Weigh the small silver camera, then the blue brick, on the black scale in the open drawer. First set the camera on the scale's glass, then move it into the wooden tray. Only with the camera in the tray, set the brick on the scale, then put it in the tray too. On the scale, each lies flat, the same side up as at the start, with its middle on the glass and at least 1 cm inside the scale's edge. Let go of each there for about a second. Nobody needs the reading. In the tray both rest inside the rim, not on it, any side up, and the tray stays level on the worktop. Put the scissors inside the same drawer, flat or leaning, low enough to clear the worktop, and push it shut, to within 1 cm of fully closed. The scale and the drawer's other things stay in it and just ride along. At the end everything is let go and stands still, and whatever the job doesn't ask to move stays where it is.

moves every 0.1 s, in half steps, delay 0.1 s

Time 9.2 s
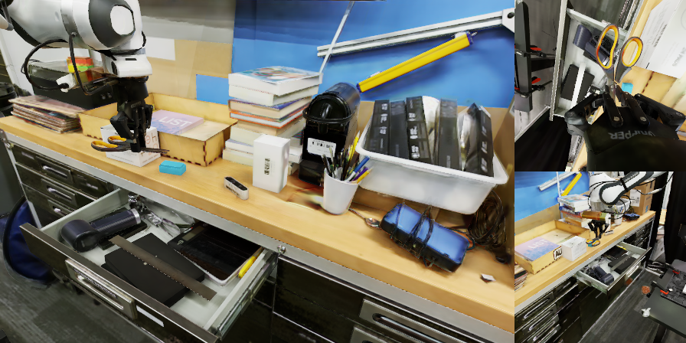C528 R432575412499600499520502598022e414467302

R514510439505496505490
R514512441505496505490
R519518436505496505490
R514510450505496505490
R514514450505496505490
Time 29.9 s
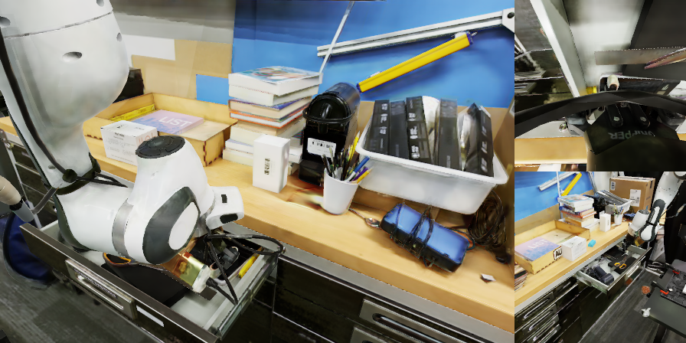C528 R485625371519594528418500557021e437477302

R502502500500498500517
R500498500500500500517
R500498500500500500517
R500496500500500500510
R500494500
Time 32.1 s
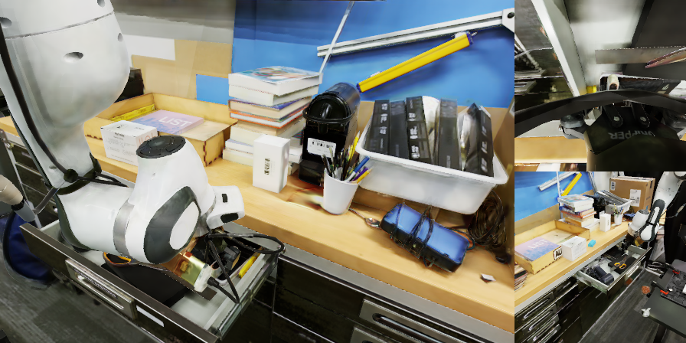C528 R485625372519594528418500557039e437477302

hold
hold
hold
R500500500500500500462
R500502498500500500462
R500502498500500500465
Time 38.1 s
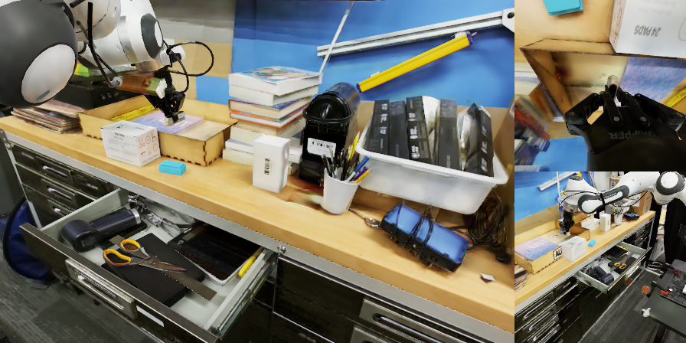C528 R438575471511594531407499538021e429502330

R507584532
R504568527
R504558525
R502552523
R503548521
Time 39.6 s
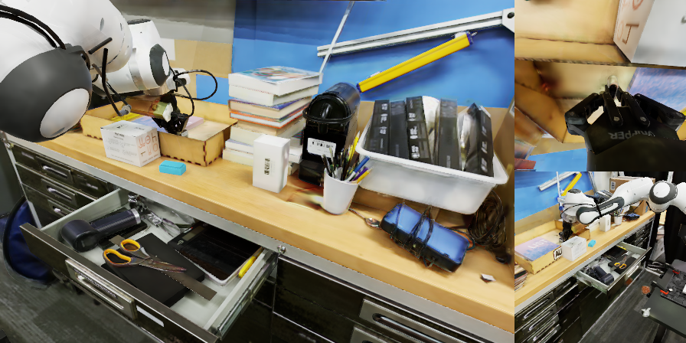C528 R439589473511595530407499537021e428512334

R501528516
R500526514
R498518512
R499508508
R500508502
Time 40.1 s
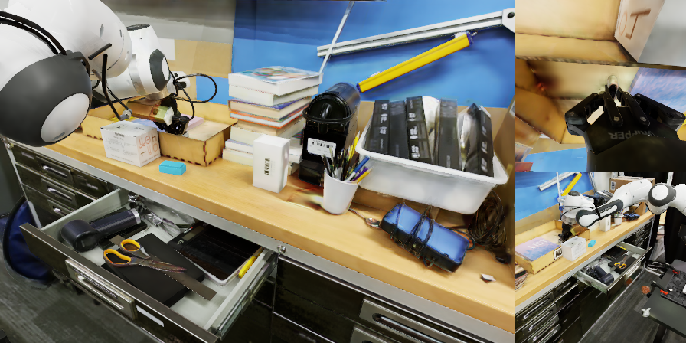C528 R439592475512594531407500537021e427513335

R500508498
R501508496
R501508496
R501508496
R500502498500500500517
R500498500500500500517
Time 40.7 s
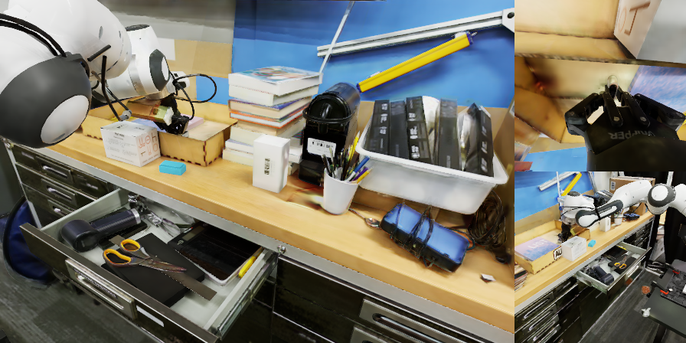C528 R439592475512594532407500537021e427514336

R500498500500500500517
R500494500500500500510
R500464502
R500438502
R500398488500496500500
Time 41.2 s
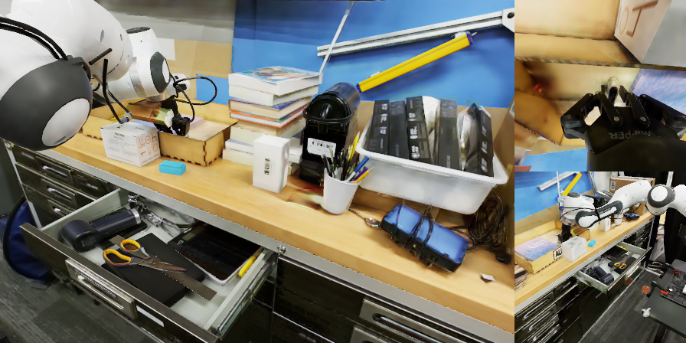C528 R439593475512594532407500537038e427514335

R499368469498494500500
R503362423496490499540
R504370377492488501540
R502414379490490500540
R502448365490490500538
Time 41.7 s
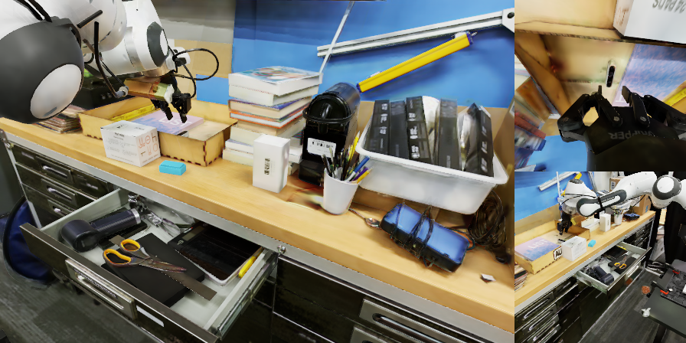C528 R441573473512593536406498535054e429504330

R496474364490488500530
R493486361492488501521
R492488379492490499513
R492490375494490499500
R491492371494490497500
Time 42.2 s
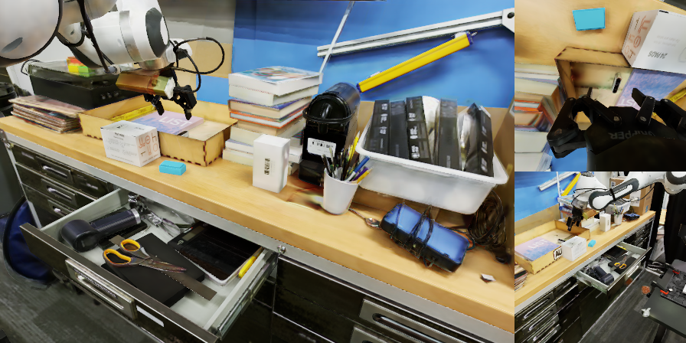C528 R444569458510593534405498532089e435488317

R492496363494488497500
R494496379494490497500
R496506378494492497500
R496514378496492497500
R497522374496490497500
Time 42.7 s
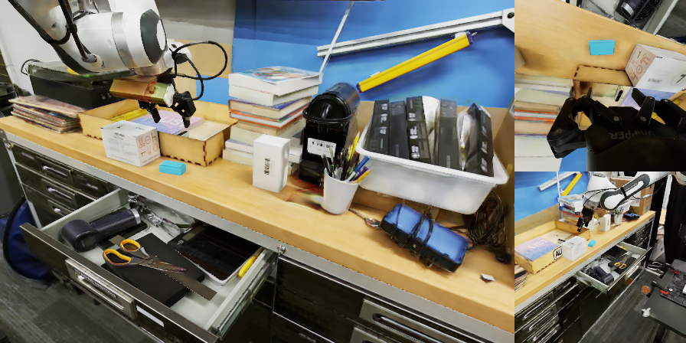C528 R446571441508594535404498528089e436478305

R496518390495492495500
R498528404495492495500
R493534422495492495500
R491538434496492497500
R493536442496494497500
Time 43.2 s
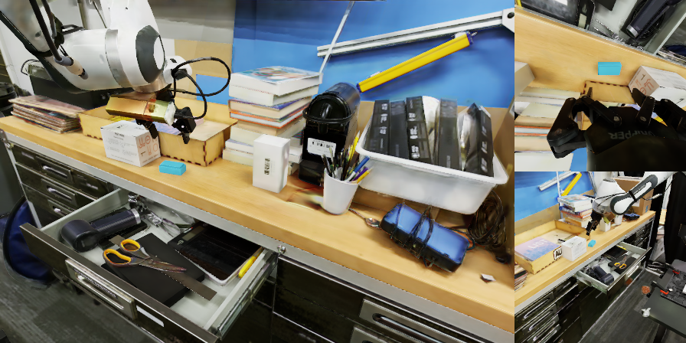C528 R447578430506594534403498524089e436474299

R497530457499494496500
R499522469499496494500
R500516478499496494500
R496514485497496493500
R494514489499496496500
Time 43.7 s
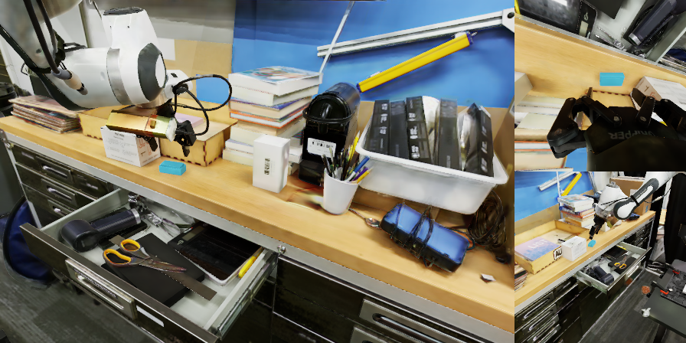C528 R448584426506594534403498523089e437474298

R491510490
R493510493
R495510493
R495506493
R495502493
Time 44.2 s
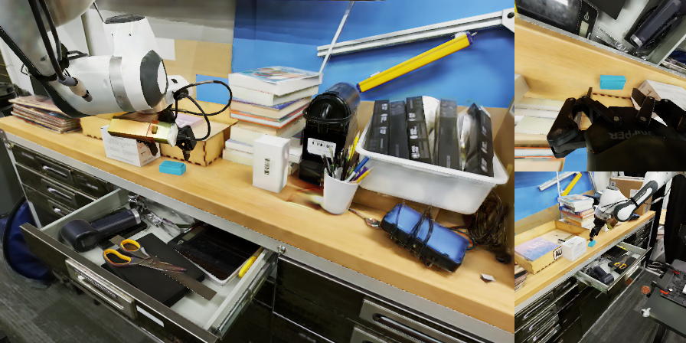C528 R448587426506594534402498522089e437475299

R495496495
R495494495
R497492493
R497494493
R499494492
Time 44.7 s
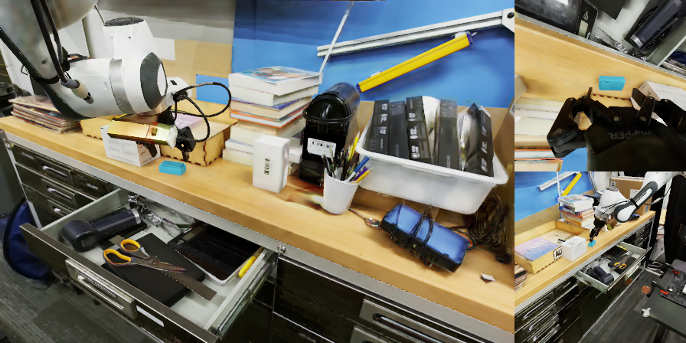C528 R447587427506594534402499521089e437475300

R501494492
R499494492
R499498492
R499500492
R499502494
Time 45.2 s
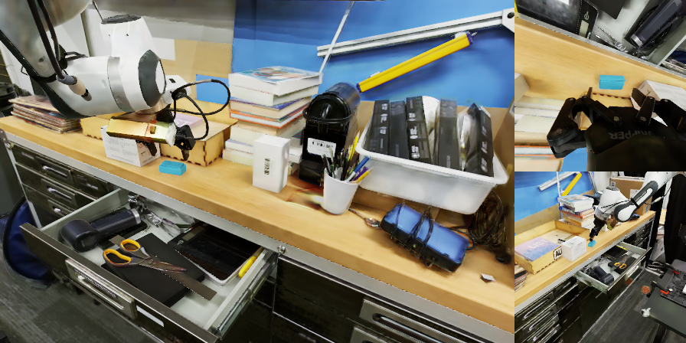C528 R447586426507594534402500522089e437475299

R501502496
hold
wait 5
R499516506500502500500
R496532513500504500500
R497544518
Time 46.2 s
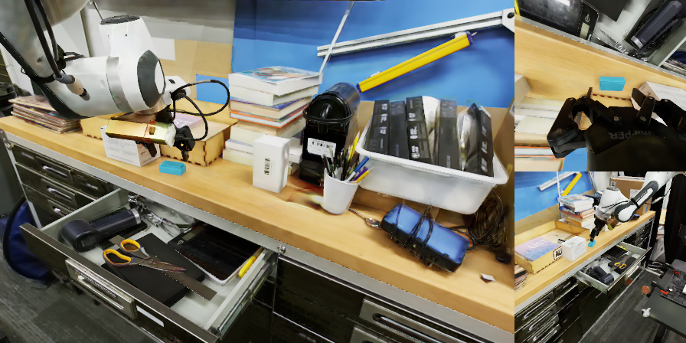C528 R448587425508594533403500523089e436475300

R494550523
R493544527
R497534528
R499522528
R500514526
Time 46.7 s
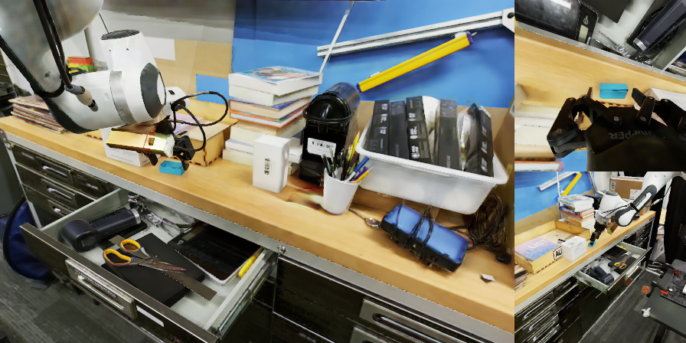C528 R447593425509594532403501524088e436477302

R498510526
R496510524
R496510524
R496510522
R497510520502500502460
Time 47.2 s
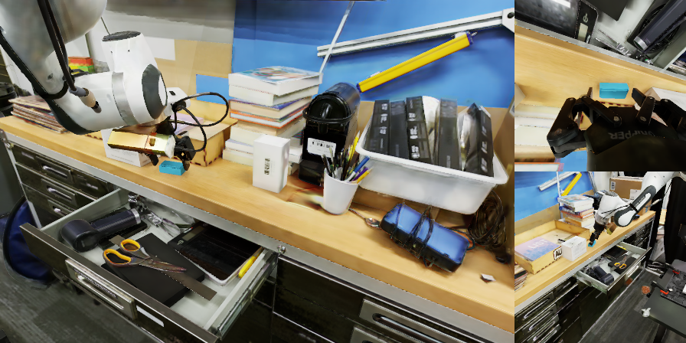C528 R447593427509594533403501524088e437477303

R500508514500500502460
R501506508500500502460
R502502502500500500460
R502500498500500500460
R501498496498500500460
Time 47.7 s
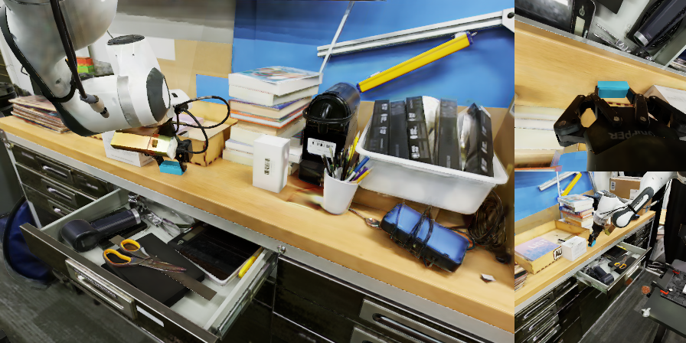C528 R447595429508594534403499524064e438480305

R499498496498500500460
R499498496498500500460
R498476488
R495454479
R495414459498504500490
R497382435498508500490
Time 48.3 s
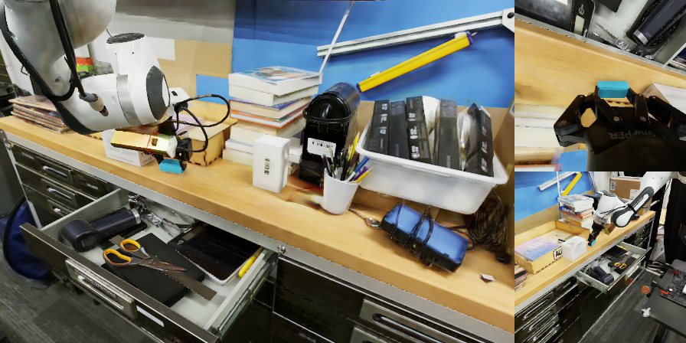C528 R447591430507593535403498525064e437477302

R509380396494508497490
R523394364493508495490
R535444352491508492490
R543490351489508490490
R543520361491508492490
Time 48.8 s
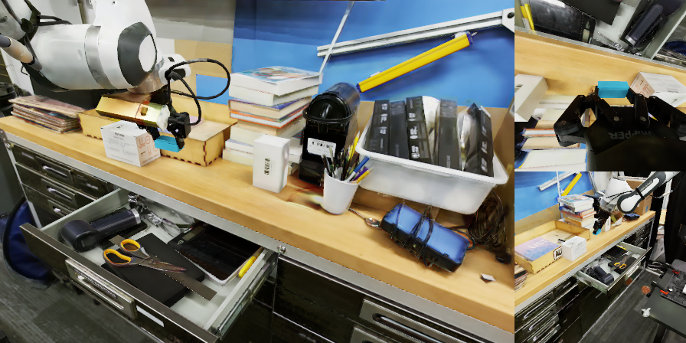C528 R451573415508594534405497532064e428466289

R529522399495504493490
R530532416499504494490
R533540424499504494490
R537550423501504496490
R533540435
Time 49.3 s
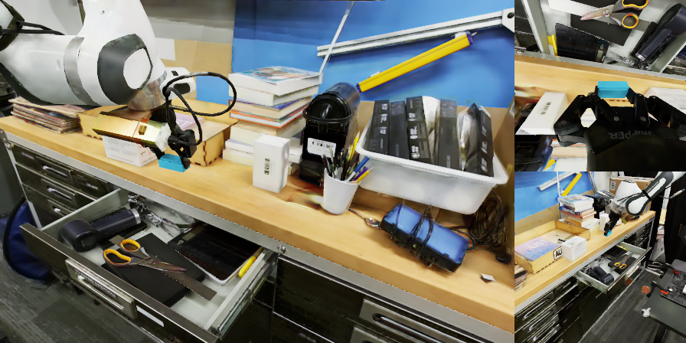C528 R457580401511594532407498536064e422462284

R537546437501502496490
R538550441501504496490
R542560440501504496490
R530552454
R525558460502504498490
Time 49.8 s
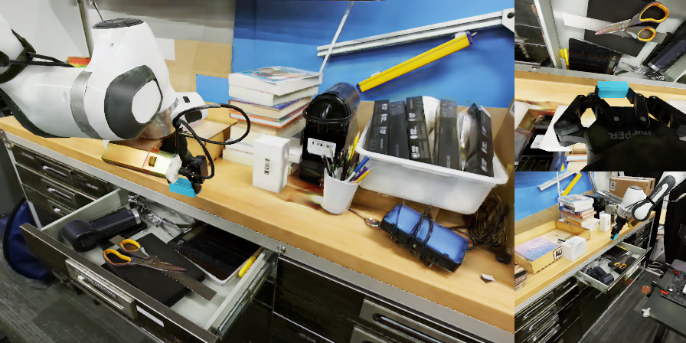C528 R465589391513594530408500539064e425462283

R524564463502506500490
R527572462502508500490
R519558471502506500490
R519564473504506501490
R521568473504506501490
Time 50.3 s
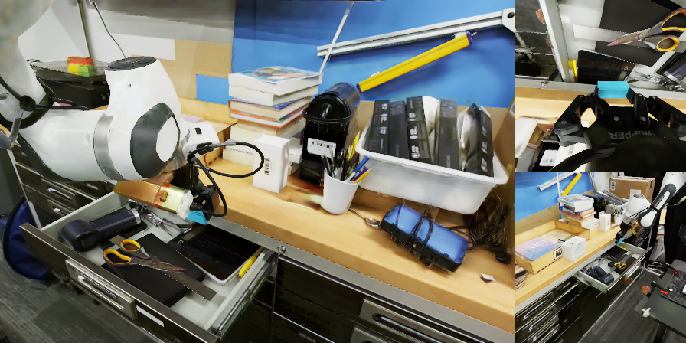C528 R472600384515594530409501542064e432466285

R525576472504508501490
R519560481504506503490
R520562491502506502490
R518558501502506502490
R519558505504506501490
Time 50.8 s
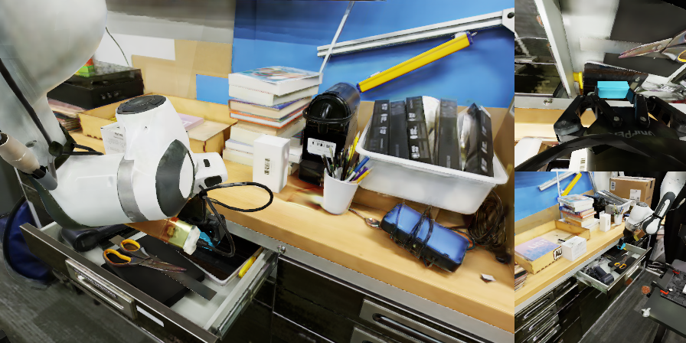C528 R476613378516594529411501546064e437471291

R515554507504504501490
R511542508
R508534512
R506526513
R504524515
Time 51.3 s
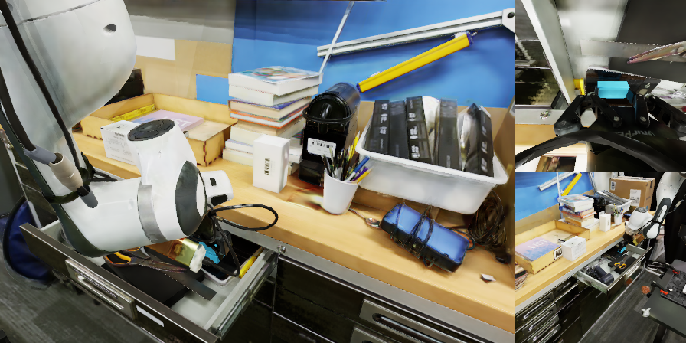C528 R479622378517594529412501548064e439476298

R502522512
R502522512
R500518510
R502518511
R502518511
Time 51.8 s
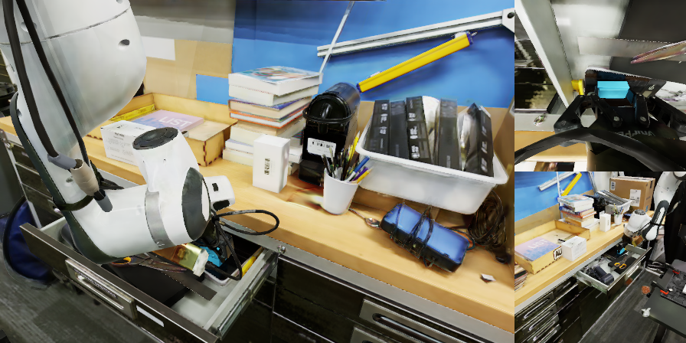C528 R480625379517594529412501548064e440479302

R501514508
R499510506
R497506506
R497502504
R497502504
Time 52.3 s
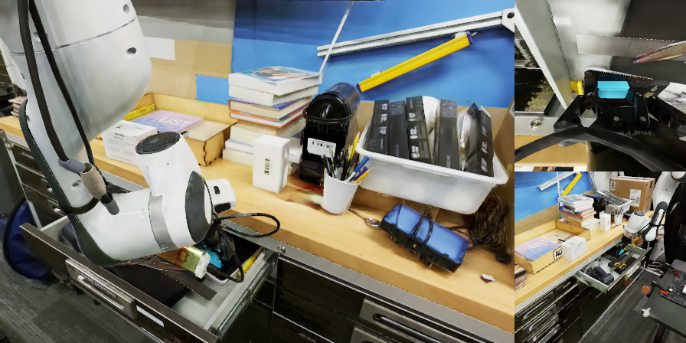C528 R480626380517594529412501548064e441480303

R497502504
hold
R500502502502502502516
R500500500500502502516
R500500500500500500516
R500500500500500500510
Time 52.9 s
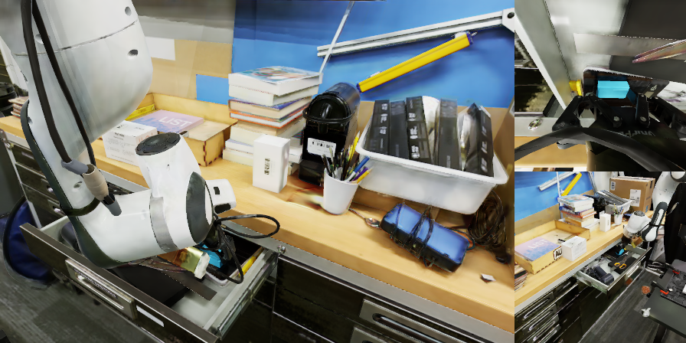C528 R480627380517594530412500548078e441480303

hold
hold
hold
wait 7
R500500500500500500460
R500500500500500500460
